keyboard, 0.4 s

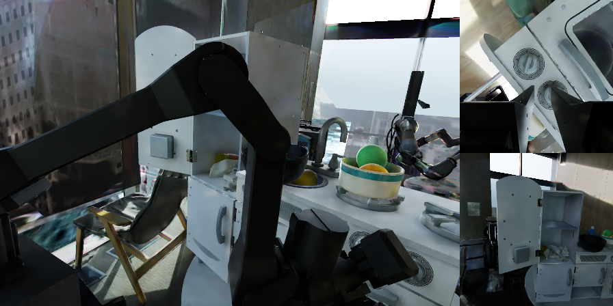R 256 268 364, 85 14 50, -40 79 46, 20. Camera 674, 1 24 97, 100 -6 0

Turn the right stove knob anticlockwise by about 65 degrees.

> d21 r2 s18 i15 e4 j6 x1
